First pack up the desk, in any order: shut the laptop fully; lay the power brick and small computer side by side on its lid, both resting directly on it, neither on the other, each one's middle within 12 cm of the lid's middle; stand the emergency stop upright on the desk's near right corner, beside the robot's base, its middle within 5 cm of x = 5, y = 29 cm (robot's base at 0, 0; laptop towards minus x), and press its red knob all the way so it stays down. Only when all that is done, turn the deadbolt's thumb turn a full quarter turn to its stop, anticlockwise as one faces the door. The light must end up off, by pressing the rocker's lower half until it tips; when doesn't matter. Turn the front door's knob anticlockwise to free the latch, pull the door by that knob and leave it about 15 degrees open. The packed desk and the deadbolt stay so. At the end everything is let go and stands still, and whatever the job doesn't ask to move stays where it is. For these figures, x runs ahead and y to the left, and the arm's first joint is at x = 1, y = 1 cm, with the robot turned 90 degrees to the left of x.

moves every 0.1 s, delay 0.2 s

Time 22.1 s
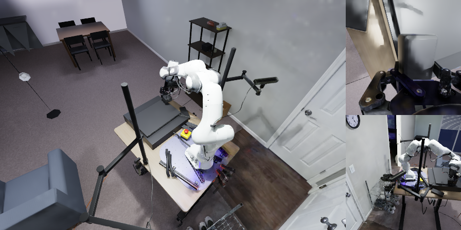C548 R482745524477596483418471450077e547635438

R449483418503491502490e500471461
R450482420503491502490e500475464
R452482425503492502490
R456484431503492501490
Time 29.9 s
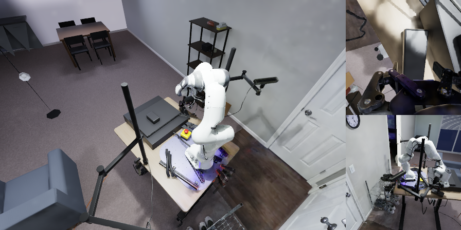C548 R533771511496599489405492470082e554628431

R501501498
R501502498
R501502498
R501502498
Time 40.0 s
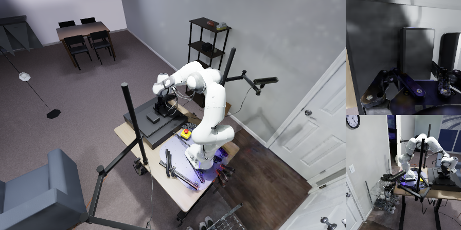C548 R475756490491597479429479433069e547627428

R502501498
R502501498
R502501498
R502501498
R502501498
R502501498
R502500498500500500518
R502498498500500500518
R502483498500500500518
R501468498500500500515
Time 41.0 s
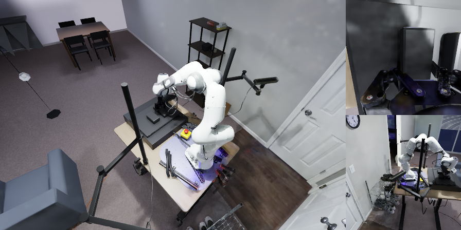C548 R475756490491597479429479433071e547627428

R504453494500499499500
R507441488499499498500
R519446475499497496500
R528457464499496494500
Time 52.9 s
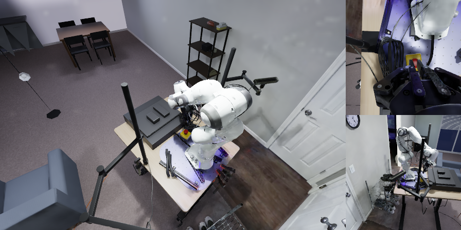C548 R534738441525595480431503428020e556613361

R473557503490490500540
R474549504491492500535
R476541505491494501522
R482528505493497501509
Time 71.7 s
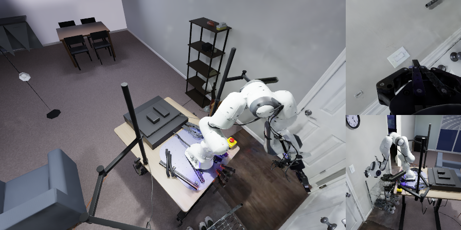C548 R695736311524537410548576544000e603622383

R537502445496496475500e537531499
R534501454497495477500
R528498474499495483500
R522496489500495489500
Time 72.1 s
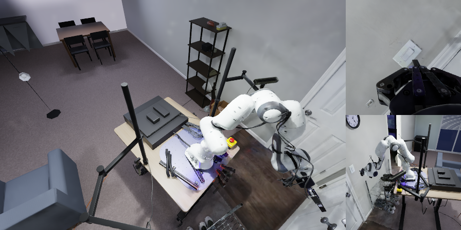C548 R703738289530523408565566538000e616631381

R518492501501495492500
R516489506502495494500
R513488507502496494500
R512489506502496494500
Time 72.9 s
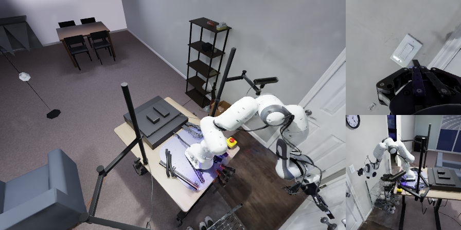C548 R709739283536519409571558540000e621636380

R497499503
R496501501
R495501500
R496501500
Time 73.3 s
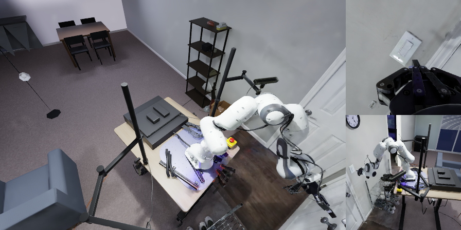C548 R710737284537519409571557541000e620635381

R497500500
hold
hold
hold
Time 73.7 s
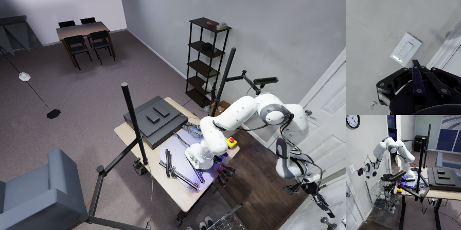C548 R709738284537519409571557541000e620635381

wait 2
R501507484
R502515468
R502525451
R505535438
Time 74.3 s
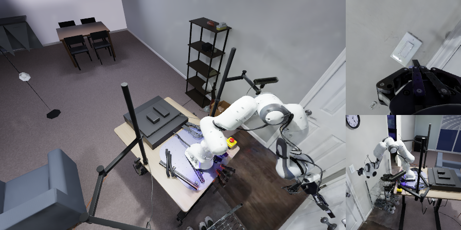C548 R709737283537519409571557541000e620635380

R512536436
R518534440
R523527454
R526521466
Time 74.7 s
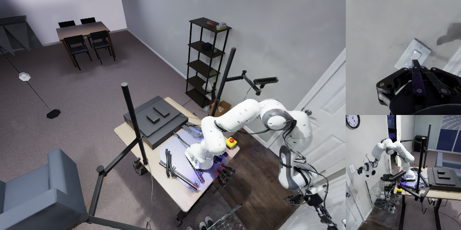C548 R706742268536519409572557540000e624640375

R525516477
R522514482
R517513485
R514513485
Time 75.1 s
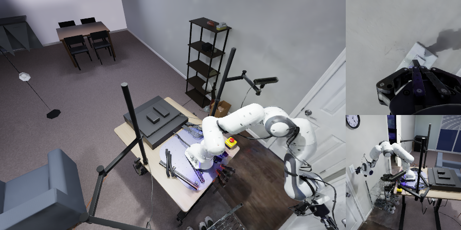C548 R711745259536518409572558540000e629647370

R512514486
R512514486
R512514487
R511515488
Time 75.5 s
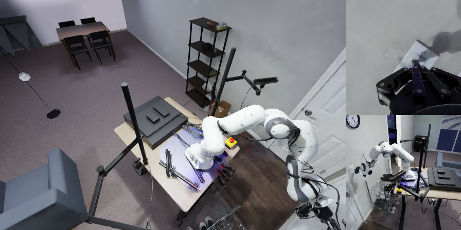C548 R713744256537518409572557540000e630649369

R511515489
R510515489
R510515489
R510515489
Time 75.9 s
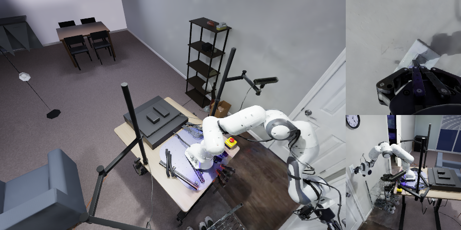C548 R714744255537517409572557540000e630650368

R509515490
R508515492
R507515493
R507515494
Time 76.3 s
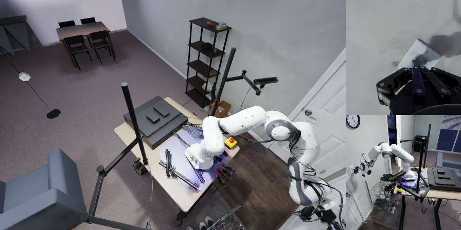C548 R715744253537517409572557540000e631651367

R506513494
R505508494
R500500500500500500500
R500500500
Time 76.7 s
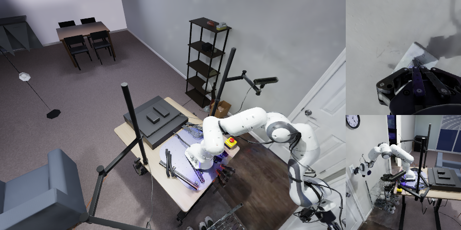C548 R716748253537519409571557541000e632652366

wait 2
R494496513
R489493527
R487493545500499500539
R485491561499499499539
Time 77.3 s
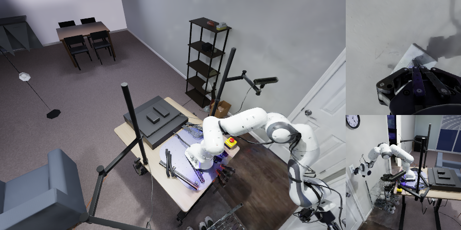C548 R716749253538519409571557542000e632653367

R495497568499497498539
R505505567499496497526
R520517561499495496513
R532526553499494496500
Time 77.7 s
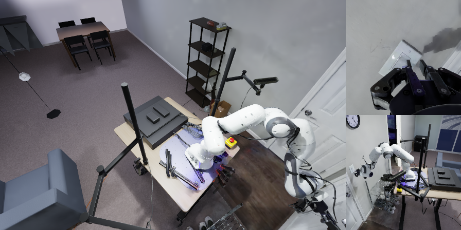C548 R718750268541519411568559544032e631650373

R541533547498493496500
R549538543497492495500
R555541542497491495500
R558542543497491494500
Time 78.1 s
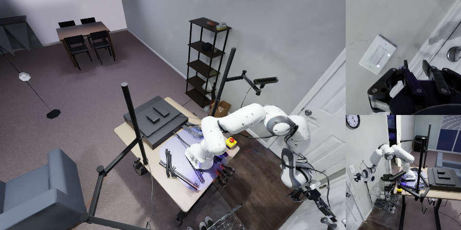C548 R728758286549519415564558550039e634654378

R557540541497491494500
R554536539497492494500
R544528531497494495500
R535520524498495496500
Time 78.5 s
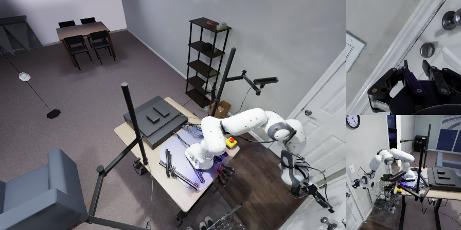C548 R744771299559517421560558556039e639668380

R522509513498498497500
R512501506498500497500
R505496502
R501494500
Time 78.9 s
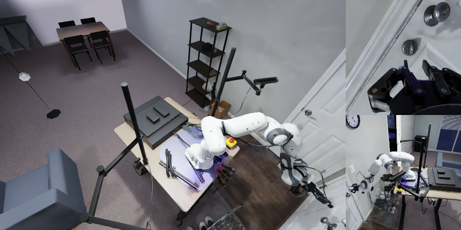C548 R754779306564514424557557559039e642678381

R499494500
R499495499
R499496500
R499497501
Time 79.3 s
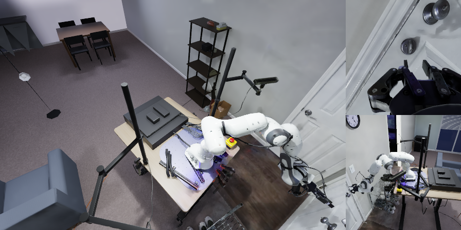C548 R755779306564513424558556559039e642680381

R500498502
R500499503
hold
hold
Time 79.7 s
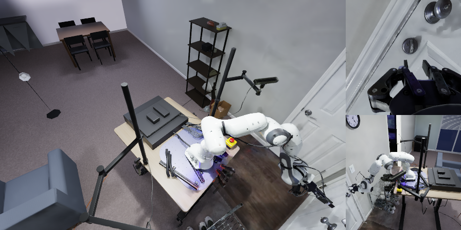C548 R755778306563512423559556558039e642680381

hold
R498500498
R498501499
hold
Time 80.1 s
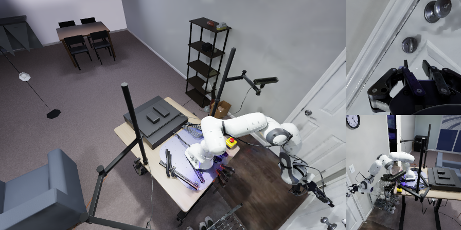C548 R755778307563512423559556558039e642680382

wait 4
R507506489
R514513478
R522520467499501500500
R529527459
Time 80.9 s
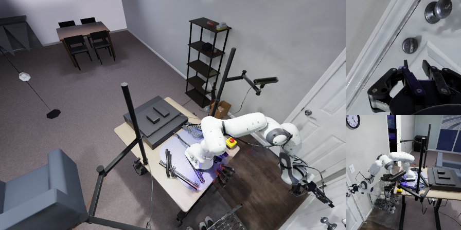C548 R755778306563512423559557557039e642681381

R532527458500501500500
R533524461
R529517468
R526510474
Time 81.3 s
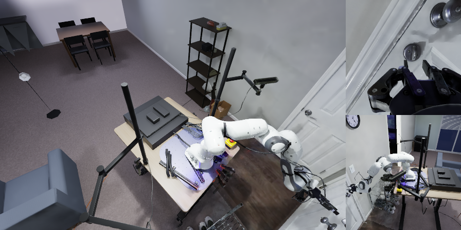C548 R760783296562510422560558555039e643691375

R521505480
R517502484
R512501489
R509501492
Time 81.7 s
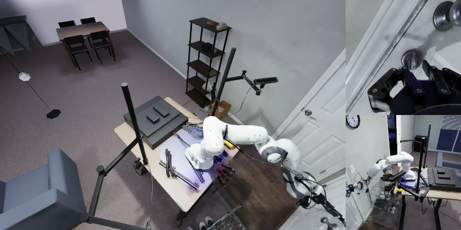C548 R765786289562510422560558555039e641703367

R506501493
R504501493
R503501493
R503501492
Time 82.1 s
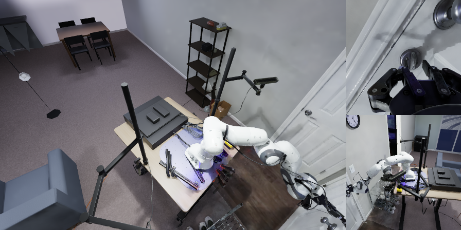C548 R767786289562509422560558555039e640706365

R502500493
R502500494
R501501498
hold
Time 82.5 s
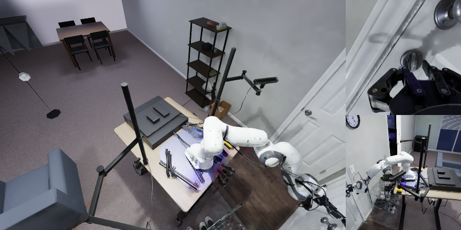C548 R768786287562511422560557556039e640707364

R500501503
R500500503
hold
R500498501
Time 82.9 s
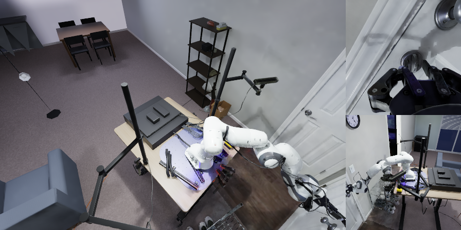C548 R768787286562511422560557556039e639708363

R500498501
R500498501
R500498501
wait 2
R499498499
R499498499
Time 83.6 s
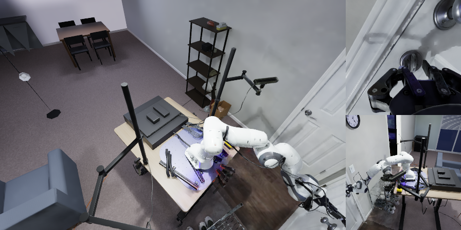C548 R768787287562511422560557556039e639708363

R499498499499501500461
R499499499500501500461
R499499500500500500461
R499500500500500500477
R499500500500500500491
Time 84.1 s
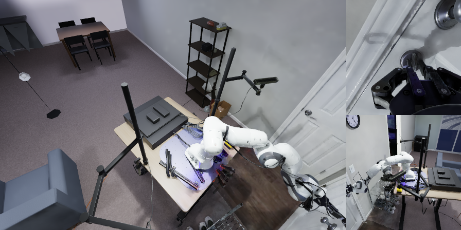C548 R768786287562511422560557556016e639708363

R499500500500500500491
R499500500494499508491
R499500500488498515491
R499500500479497526491
R499500500473496534491
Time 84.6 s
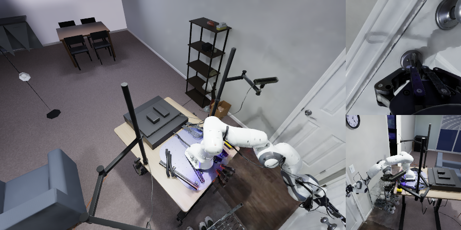C548 R768786287562511422558561554009e639708363

R499500500469495540491
R499500501466494543491
R498501501464494544491
R498501502464494545491
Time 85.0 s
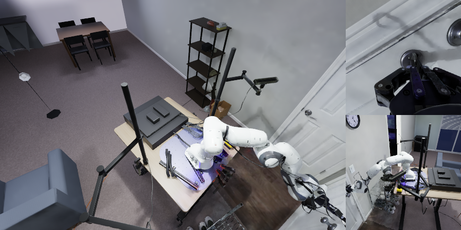C548 R768786287562511422529589536008e640708364

R498501503466494542491
R497501503468495540492
R497501504473496534492
R497501504476496530492
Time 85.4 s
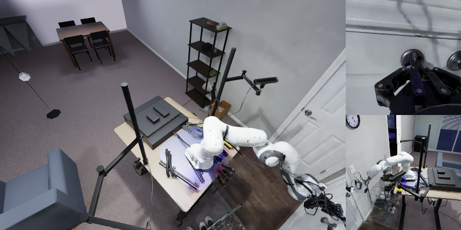C548 R768786287562511422483599500008e640708365

R497501504480497524492
R497501504484498520493
R497501505488499515493
R496501505490500512493
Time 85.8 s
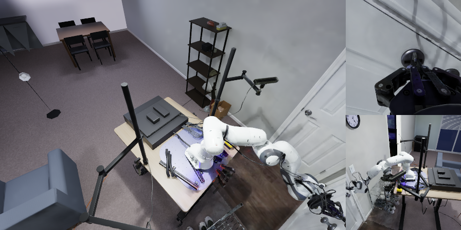C548 R768786287562511423455586476007e640708365

R496501505494500508493
R497501505495500506493
R497501505496500505492
R497501505496500504492
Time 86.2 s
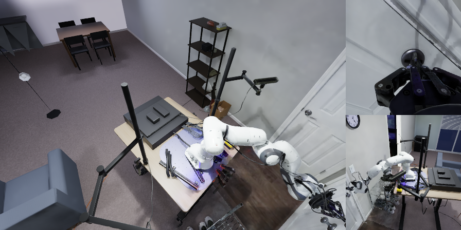C548 R768786287562511422448579469007e640708366

R497501505497500504492
R497501505497500504492
R497501505497500504492
R497501505497500504492
R497501505497500504492
R497501505497500504492
R497501505497500504492
R497501505497500504492
R497501505497500504492
R498501503497500504532
R499500502497500504532
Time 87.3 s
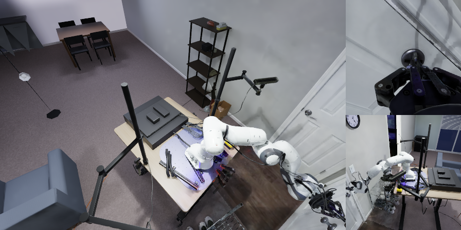C548 R768786287562511423447579469008e640708366

R498500503497500504532
R498501503498501502521
R492502510499501501508
R486502517
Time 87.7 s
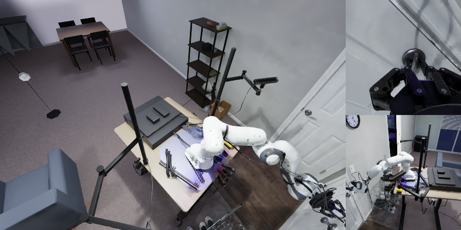C548 R768785288563510423446577466035e640708367

R481502526501501501512
R477500532501501500513
R481498524502501499512
R485498515
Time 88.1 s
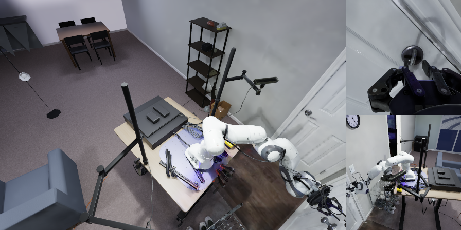C548 R766786292562510422444575465044e641705371

R489499505
R492500499
R494501498
R497502500
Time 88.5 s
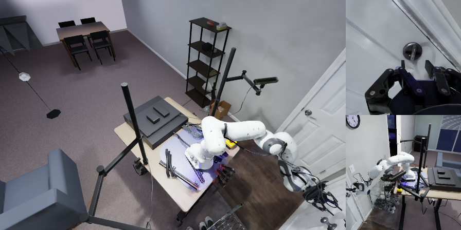C548 R763786297561510422444575466051e643699377

R500501503
R503500504
R503500504
R502501503
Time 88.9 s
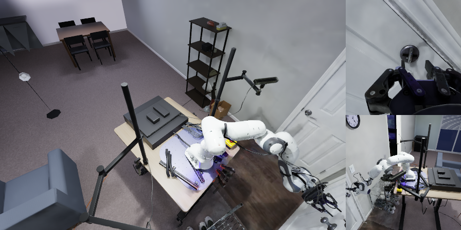C548 R761786296561510421444576467051e643698377

R501501502
hold
hold
hold
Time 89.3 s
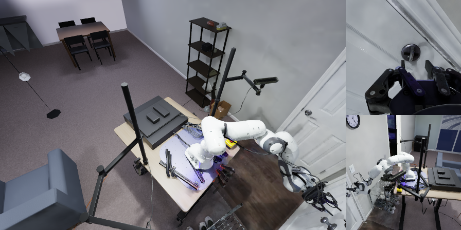C548 R761786297562510422445576467051e643698377

hold
R499501499e500500499
R497504497501501501500e500500498
R493508495503504502500e500500496
R489513492505506504500e500500495
R484518489507509505500e500500492
R479523487508512507500e499501490
R476527486510514509500e499501488
R473531488512515511500e499501487
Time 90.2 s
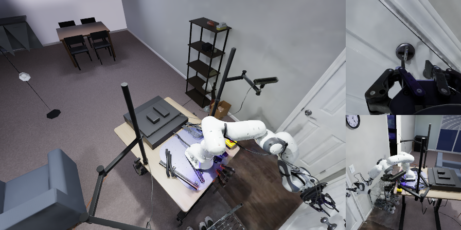C548 R758789296558515420442577472051e643698376

R473534490515515512500e499501486
R472536492517515512500e498501484
R473537496519515512500e498502483
R474538499521514511500e498502482
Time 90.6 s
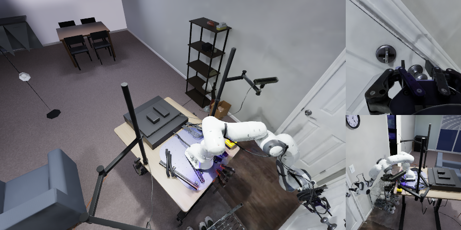C548 R750799293545530416433574491051e643698374

R477538503523513511500e497503481
R480537507524512510500e497503480
R484535510526511509500e496503479
R489532513527509506500e496504479
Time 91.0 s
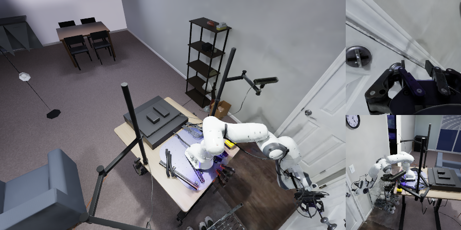C548 R742810294528551419426566516051e642698370

R495528514528508504500e495504479
R500523514528507502500e495505479
R504518513528505500500e495505478
R509513511527504497500e494505478
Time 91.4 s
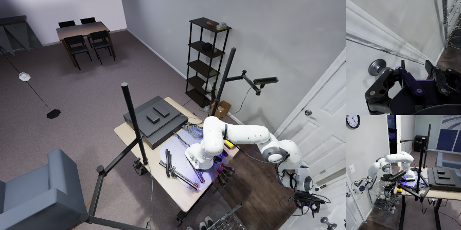C548 R738820300516573434426553541051e641697365

R513508508526504494500e494506478
R516504504524504492500e494506479
R518500501523504490500e494507480
R519496497521503489500e493507481
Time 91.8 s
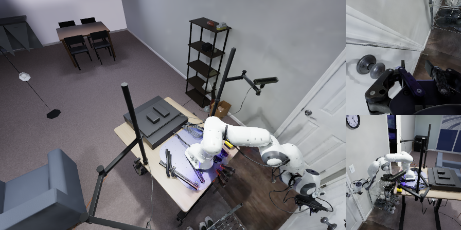C548 R739823305516588455430542558051e640697360

R519493493519503488500e493507481
R518491488517504487500e493507482
R517489485515504487500e493507482
R516488481513504487500e493507483
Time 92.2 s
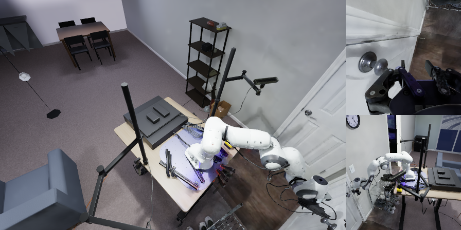C548 R744822306524593474437536569051e639696355

R514488480511504488500e493508485
R512489478510504488500e494508486
R510490478508504489500e494508487
R508491478507504489500e494508488
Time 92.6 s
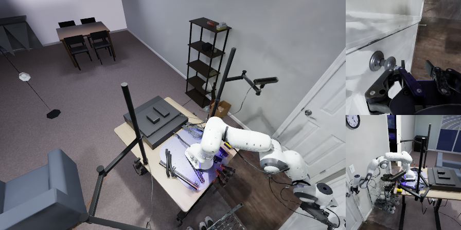C548 R748818303534593484445533577051e638696351

R507493479506504491500e495508489
R505494480504503492500e495508491
R504495482503503493500e496508492
R504497485502502495500e497508494
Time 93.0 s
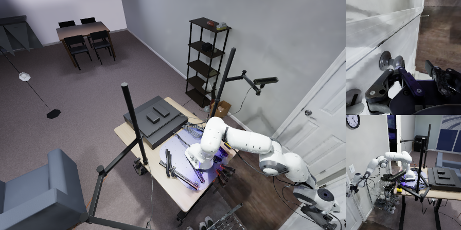C548 R750815299542590488452533581051e637696349

R503499488502501496500e497508495
R502501490502500497500
R502501490
R502501490
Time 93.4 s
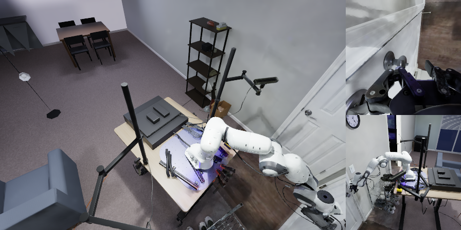C548 R750813297545589489455533583051e636696348

R502501489
R501501490
R501503494
R501505498
